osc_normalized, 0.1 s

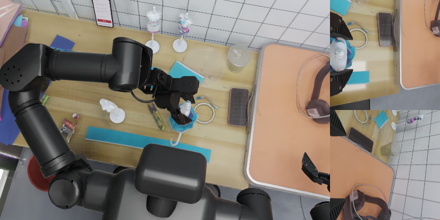R 265 -454 263, 75 31 -59, 36 -93 -3, 108. L 313 -29 240, 0 -50 -87, -100 0 0, 57. Camera 17 -6 1281, 26 5 -96, 20 -98 0

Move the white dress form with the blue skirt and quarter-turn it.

[0.000, 0.000, 0.000, 0.000, 0.000, 0.000, -1.00, 0.010, 0.038, -0.006, 0.001, -0.009, 0.122, 0.69]
